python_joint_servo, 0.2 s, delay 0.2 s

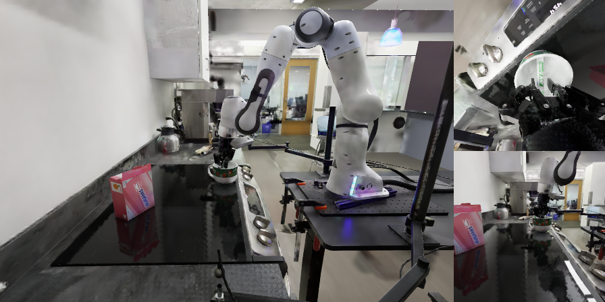R joints -15 20 -5 -138 -8 168 26, 500 -189 69, 14 -11 -98, 63 78 0, 39. Camera 490 814 433, -1 -96 -27, -100 1 0
arm.servo_j([-0.270, 0.344, -0.089, -2.415, -0.141, 2.934, 0.452])
arm.gripper.move(0.039)

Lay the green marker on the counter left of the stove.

arm.servo_j([-0.270, 0.343, -0.089, -2.417, -0.140, 2.934, 0.452])
arm.gripper.move(0.000)
